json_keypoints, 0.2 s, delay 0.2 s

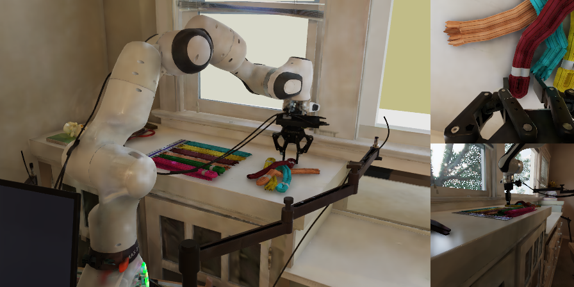R 559 -378 15, -1 3 -100, -9 100 3, 41. Camera -790 -459 513, 92 24 -32, 25 -97 1
{"arm": {"points": [560.9, -380.7, 135.1, 562.1, -407.9, 14.3, 556.8, -347.2, 16.0]}}

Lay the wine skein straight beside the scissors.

{"arm": {"points": [558.4, -381.2, 135.2, 560.9, -411.7, 15.2, 554.5, -350.7, 15.2]}}
